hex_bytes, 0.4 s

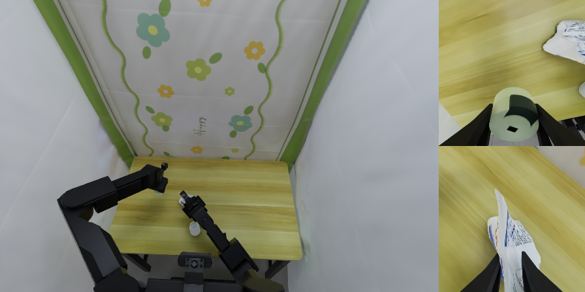R -146 1113 508, -36 67 64, 74 -21 63, 22. L -299 1047 542, 0 100 0, 94 0 -34, 45. Camera 1219, 1 78 62, 100 -1 0

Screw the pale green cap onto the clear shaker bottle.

8087F97FF8017F17EE57B80C7DE7FC80B8127E5FFF
